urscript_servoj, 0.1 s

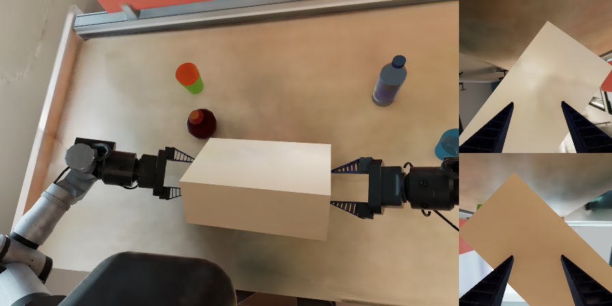R joints -16 -55 9 -75 -127 85 -11, 322 -215 203, 7 91 -40, -100 7 -3, 70. L joints -27 63 -31 -87 133 65 14, 343 133 203, 2 -89 -46, 99 -5 15, 71. Camera 159 -167 993, 29 25 -92, 7 -97 -24
servoj([-0.2795, -0.9679, 0.1488, -1.3009, -2.2225, 1.4909, -0.2004]) # right
rq_move(81) # right
servoj([-0.4679, 1.1062, -0.5461, -1.5248, 2.3211, 1.1376, 0.2373]) # left
rq_move(79) # left

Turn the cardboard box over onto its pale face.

servoj([-0.3009, -0.9472, 0.1689, -1.2973, -2.2421, 1.5144, -0.1707]) # right
rq_move(83) # right
servoj([-0.4353, 1.1279, -0.5272, -1.5360, 2.3640, 1.1661, 0.2326]) # left
rq_move(80) # left
